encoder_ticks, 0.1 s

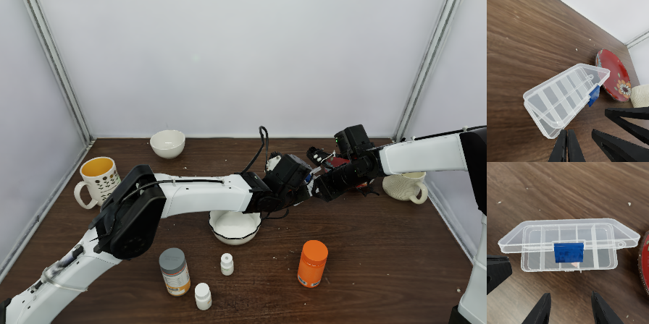R joints 20 106 64 -14 -9 -13, 413 -216 56, 46 34 -82, 59 -81 0, 40. L joints -60 149 124 -14 -25 -59, 402 -142 65, 72 -40 -57, -4 -84 54, 0. Camera -193 -8 648, 78 1 -63, 1 -100 0
2281,3250,2781,1883,1943,1903,40,1370,3744,3461,1893,1767,1376,0

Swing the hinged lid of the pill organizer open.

2261,3212,2622,2224,1875,1911,40,1375,3794,3490,1904,1781,1384,0
